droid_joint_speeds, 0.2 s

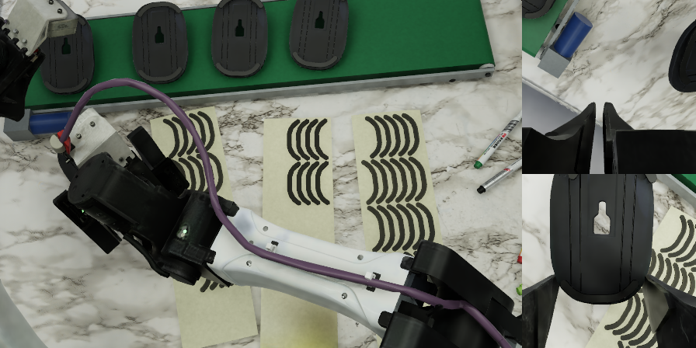R joints 68 135 115 -16 18 12, 284 262 106, 58 60 -55, 72 -69 1, 79. L joints 15 117 116 -83 14 59, 384 403 160, 16 -18 -97, -72 -70 1, 9. Camera 4 0 852, 38 10 -92, 4 -99 -9

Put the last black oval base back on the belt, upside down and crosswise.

[-0.19, -0.27, -0.33, 0.02, 0.00, 0.01, 0.28, 0.00, 0.00, 0.00, 0.00, 0.00, 0.00, 0.89]
